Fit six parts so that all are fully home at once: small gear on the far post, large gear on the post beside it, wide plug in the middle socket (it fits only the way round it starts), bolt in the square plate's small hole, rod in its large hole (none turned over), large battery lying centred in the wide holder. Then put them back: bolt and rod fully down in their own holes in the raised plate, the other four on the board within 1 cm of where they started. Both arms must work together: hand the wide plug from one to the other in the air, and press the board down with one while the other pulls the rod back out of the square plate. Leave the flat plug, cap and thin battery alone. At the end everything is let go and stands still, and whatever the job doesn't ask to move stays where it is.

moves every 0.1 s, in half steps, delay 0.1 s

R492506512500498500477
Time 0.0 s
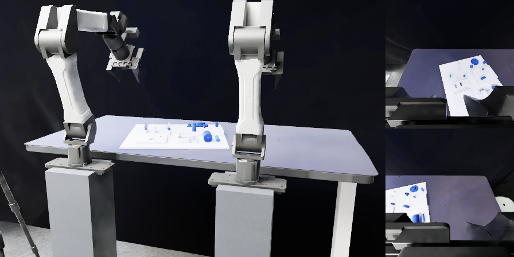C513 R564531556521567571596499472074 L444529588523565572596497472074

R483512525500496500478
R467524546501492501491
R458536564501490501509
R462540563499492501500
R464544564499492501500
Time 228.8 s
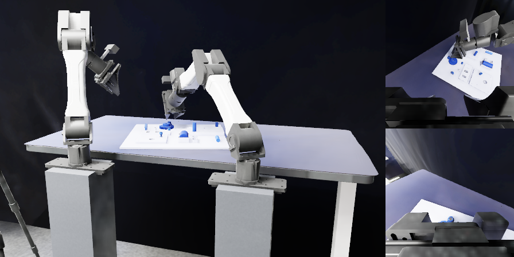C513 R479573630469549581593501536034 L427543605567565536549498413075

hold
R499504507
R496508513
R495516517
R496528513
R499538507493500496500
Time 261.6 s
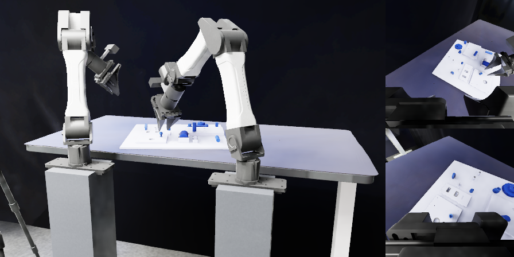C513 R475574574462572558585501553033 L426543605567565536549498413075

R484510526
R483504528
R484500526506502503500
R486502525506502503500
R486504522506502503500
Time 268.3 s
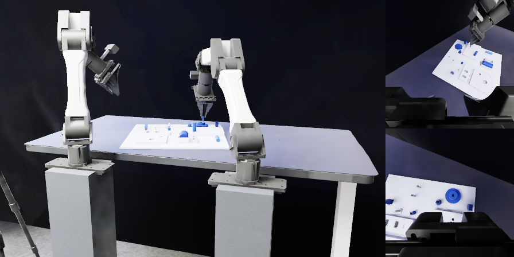C513 R513568611491585552599500517009 L426543605567565536549498413075

R512520495
R511516497
R512516495
R512516495
R512516495
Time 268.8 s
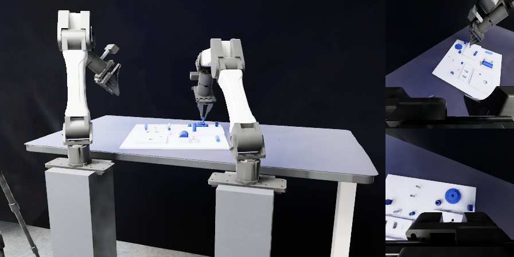C513 R514569611491585552599500517009 L426543605567565536549498413075

R508510497
R501506499
R497504500
R496504499
R497502500
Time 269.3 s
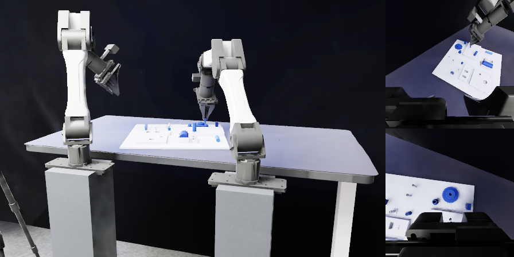C513 R516570610492586551599500516009 L426543605567565536549498413075

hold
hold
hold
R497498500
R497496500
R497496500
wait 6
R499500501
R496504502
R496508502501498501491
R497512503
R497516503
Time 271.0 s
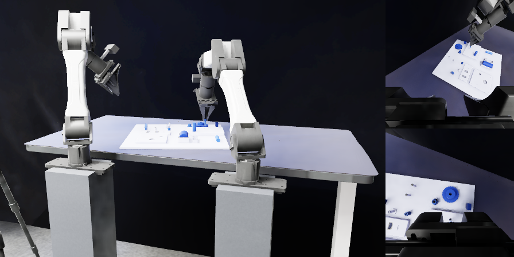C513 R516571611492586551599500516009 L426543605567565536549498413075

R497520500
R497522497
R500522497
R500516497
R499512499
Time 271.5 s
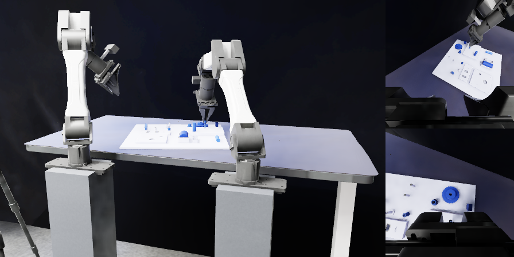C513 R516573611492586551599500516009 L426543605567565536549498413075

R496508502
R497508503
R497510506
R496510507
R496506510
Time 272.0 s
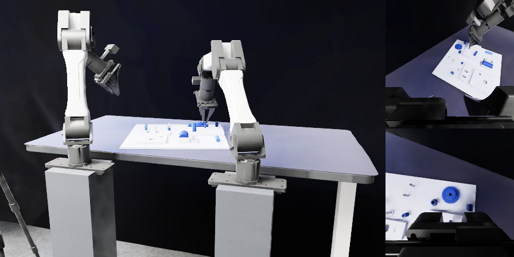C513 R515573611491586551599500516009 L426543605567565536549498413075

R498506509
R499504504
R499504501
R499504501
hold
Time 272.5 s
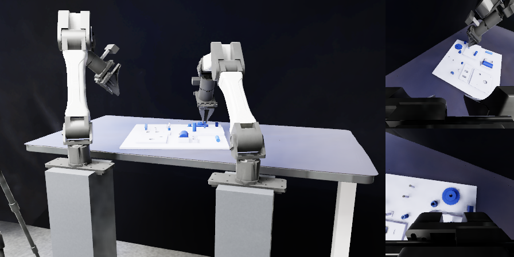C513 R515574612491586551599501516009 L426543605567565536549498413075

R499504501
R499504501
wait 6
R499500501504500501491
R500500500507500501491
R500500500510500501491
R500498500511500502491
R501498499511500502491
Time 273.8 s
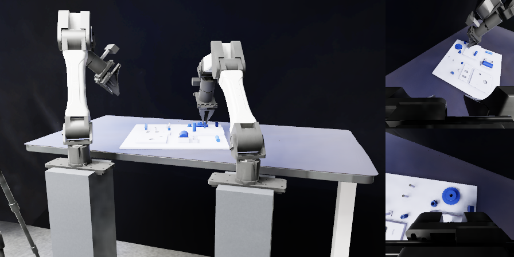C513 R515575612491584553599501516009 L426543605567565536549498413075

R501498499514500502491
R500498497514500502491
R500498497514500502491
R501498496511500502491
R501498496511500502491
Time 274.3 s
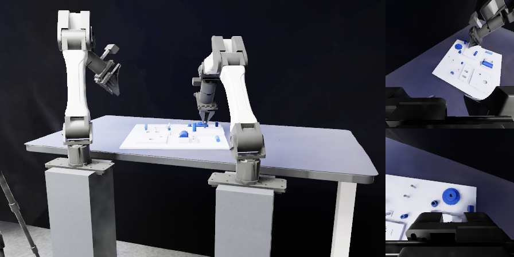C513 R515575611489580560599501517009 L426543605567565536549498413075

R501498496511500502491
R500498494513500504491
R500500494514500502491
R500502494516502503491
R500502494514502502491
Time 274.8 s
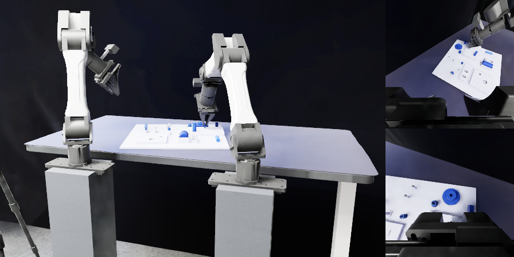C513 R515577611488574566599500517009 L426543605567565536549498413075

R501498496511502502491
R503498494507502501491
R503498494
R503498494
R503498494
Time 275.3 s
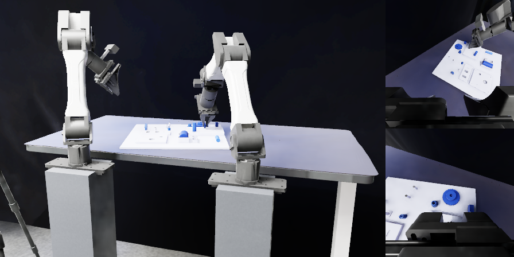C513 R515577611488571569599500517009 L426543605567565536549498413075

R503498494
R503498494
R503498494
R503500494
R503490494
R503482494
R503476494500502500525
R503470494500502500525
R503446494500502500539
R503422494500502500517
R501402496501502501508
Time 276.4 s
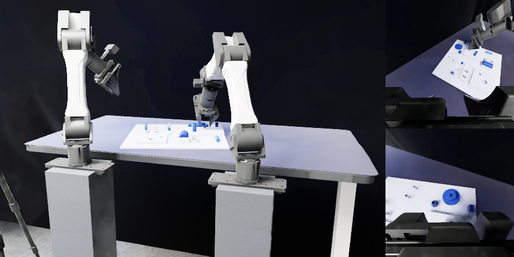C513 R515575611488572569599500517052 L426543605567565536549498413075

R503392494
R504402487
R505416483
R503434481
R503448481
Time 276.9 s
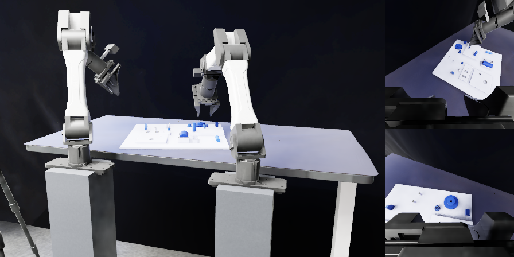C513 R515566612487571570599501517049 L426543605567565536549498413075

R502454483
R502454486
R502450489
R504450490
R503452494
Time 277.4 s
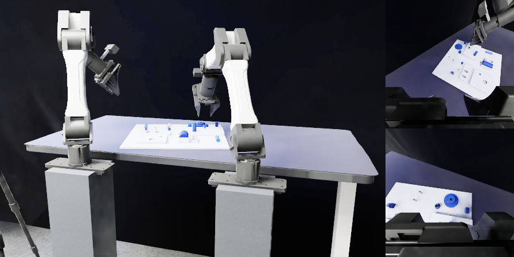C513 R515565611488572568599501517049 L426543605567565536549498413075

R501462499
R501480499
R503504497
R501516496
R501518496
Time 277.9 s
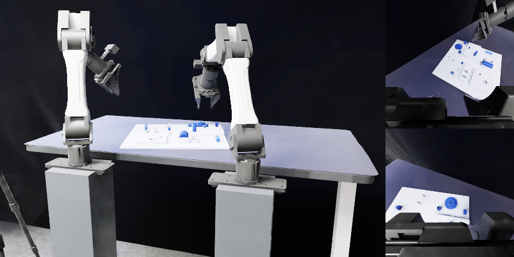C513 R515558611487570571599501517049 L426543605567565536549498413075

R500516497
R501516499
R501514499
R501514499
R501514499
R501514499
R501514499
R500512500
R500510500
R499508501
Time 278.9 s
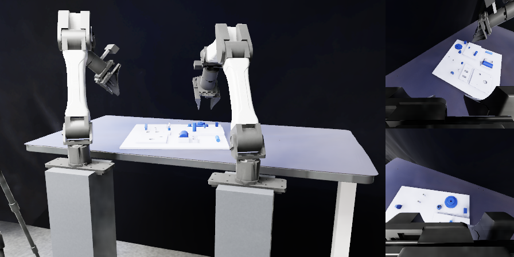C513 R515559610487570570599501517049 L426543605567565536549498413075

R499508501
R499508501
R500506503
hold
hold
R499496501
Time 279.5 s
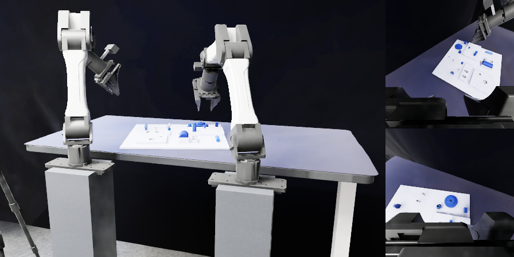C513 R515560610488571569599501517049 L426543605567565536549498413075

R500496503
R495496490497502500500
R489496479493502499500
R476500452483506498500
R464500427473508497500
R468496434476506497500
R471488425474508498500
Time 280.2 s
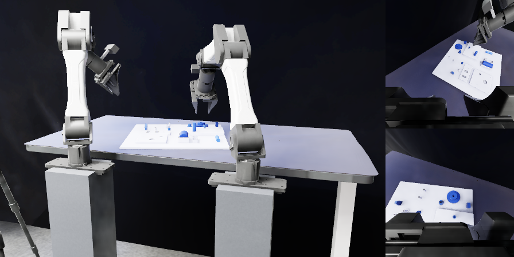C513 R510564603489578562599502515049 L426543605567565536549498413075

R473476422474510498500
R473470422474512498500
R470462417473514497500
R463456413474512498500
R466458415474512498500
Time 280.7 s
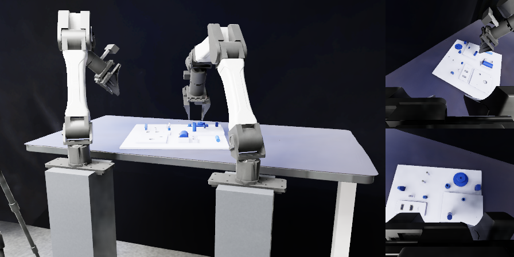C513 R504566590494588547600502509049 L426543605567565536549498413075

R468464410473514497500
R470464411473514497500
R473464422476512497500
R478476432480512498500
R483488444483510498500
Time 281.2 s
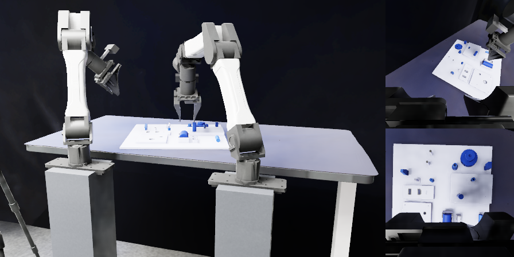C513 R497565576498595531600501504049 L426543605567565536549498413075

R488498451486510498500
R492498461490506499500
R497506470493504499500
R500508479
R499504486
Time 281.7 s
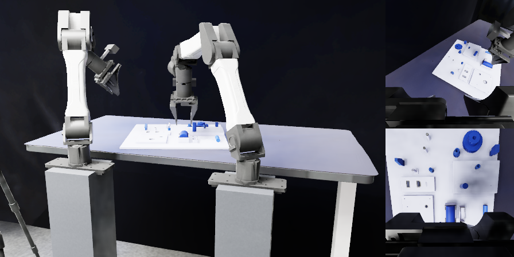C513 R495568570500597523600500500049 L426543605567565536549498413075

R495500493
R493498499
R492496500
R492498500506500503500
R493494502
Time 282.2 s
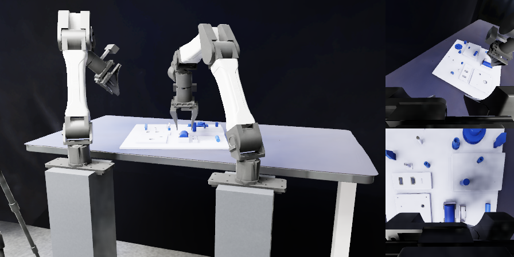C513 R495572568501598522600499499049 L426543605567565536549498413075

R493488502
R494484503
R494484500
R496482499
R496482499
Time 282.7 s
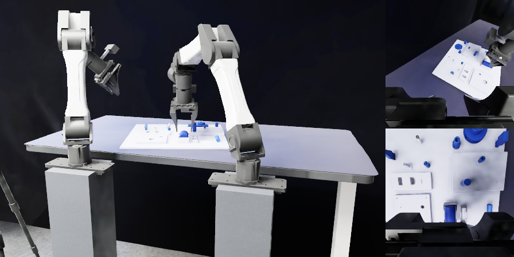C513 R495573569500597523600500499049 L426543605567565536549498413075

R496482499
R497484500
R500484500
R501486501
R501490501
hold
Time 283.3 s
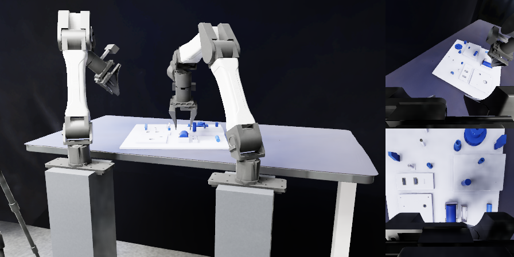C513 R494570569499597525600501500049 L426543605567565536549498413075

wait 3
R503510506
R505516512
R504522517
R502528518
R501530520
R503536521499500499500
R504540520
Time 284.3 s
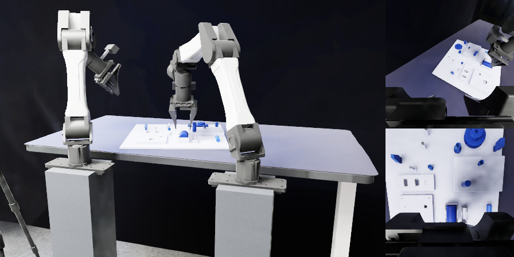C513 R494571570499597525600501500049 L426543605567565536549498413075

R505536518
R504536517
R505536515
R506534514
R508534510
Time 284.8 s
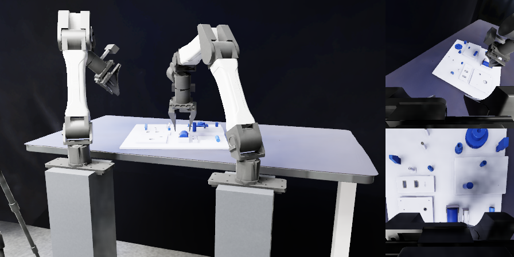C513 R493573571499596526600501499049 L426543605567565536549498413075

R509532508
R509530508494500497500
R510530507494500497500
R510530507494500497500
R507524507
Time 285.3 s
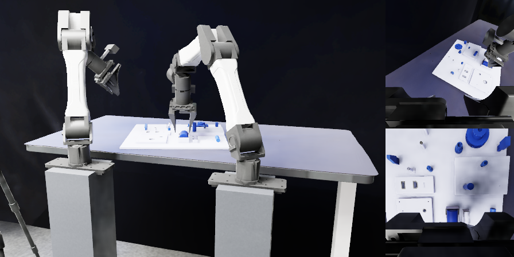C513 R494575571500597525600501499049 L426543605567565536549498413075

R503512506
R497500506
R496494504
R496494502
R496494502
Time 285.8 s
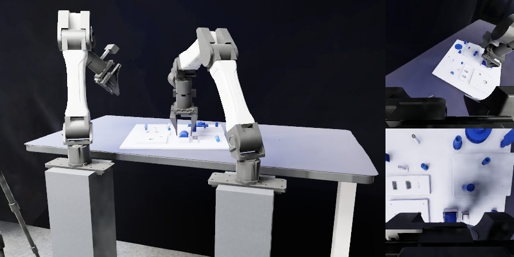C513 R495577572500597524600500499050 L426543605567565536549498413075

R496496502
R496496502
R497496500
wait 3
R500496500500500500480
R500496500500500500480
R500496500500500500461
R499498499500500500470
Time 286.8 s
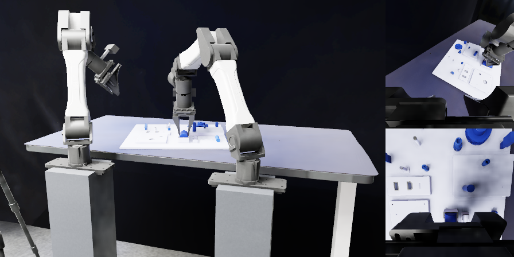C513 R495577572500597524600500499028 L426543605567565536549498413075

R500498497500500500473
R500498497500500500473
R501498499500500500473
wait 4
R497492500
R496486502
R496480502
R497476503
R499476501
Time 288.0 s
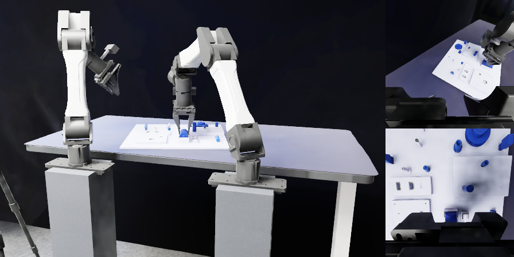C513 R495575572500597524600500499028 L426543605567565536549498413075

R500474503
R500466503
R500456503
R526448502
R555446496499498499490
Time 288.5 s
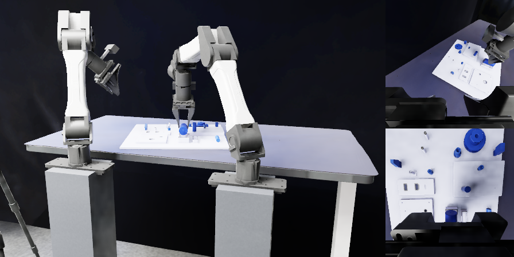C513 R494569574499597525600501500028 L426543605567565536549498413075

R583462489497496497490
R602470492499494499490
R594484491499494499490
R573508491499492499490
R552524493499490501490
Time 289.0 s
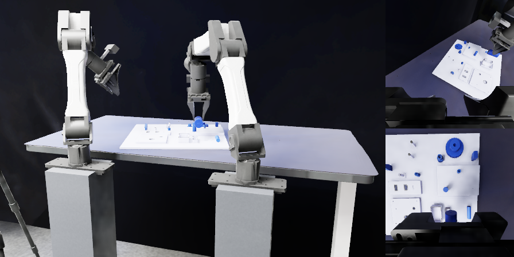C513 R511564573501597524600499499028 L426543605567565536549498413075

R537530495499490501490
R523518502503494503490
R515512508506496503490
R506514508506498503490
R503516506506498503490
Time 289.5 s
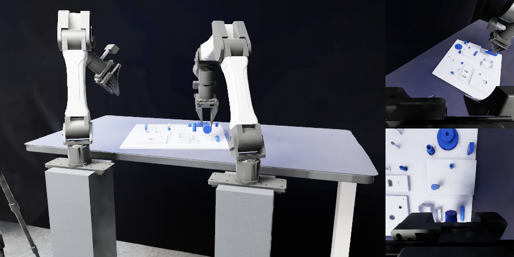C513 R516570572500598522600499503028 L426543605567565536549498413075

R504516504
R506514503
R506512505
R506512505
R506510505
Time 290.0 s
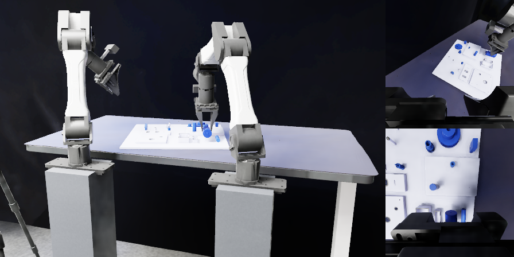C513 R516573572500597523600499504028 L426543605567565536549498413075

R506506503
R506502503
R504502501
R506502500
R507502498
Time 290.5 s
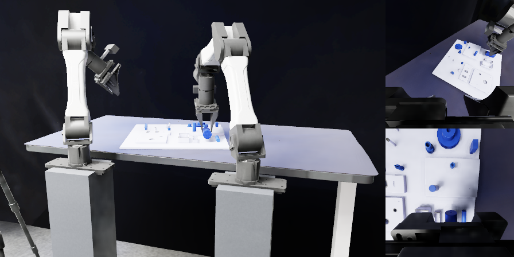C513 R516574573500597524600499504028 L426543605567565536549498413075

R506500497
R503496500
R500494503
R497494503
hold
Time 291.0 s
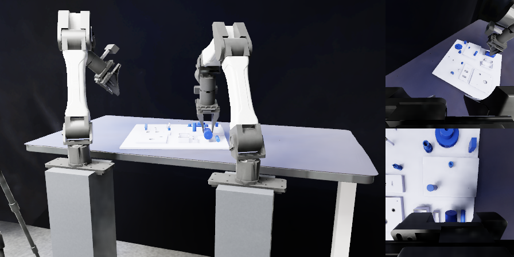C513 R517574572499597524600500504028 L426543605567565536549498413075

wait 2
R499504499
R499510499
R497514497
R497516497
R497516497
R497514497
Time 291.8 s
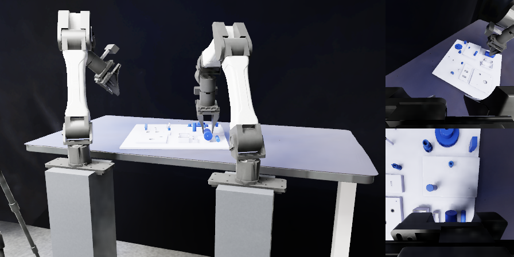C513 R517575572499597524600500504028 L426543605567565536549498413075

R497512497
R497510497
R499508499
R497506497
R497506497
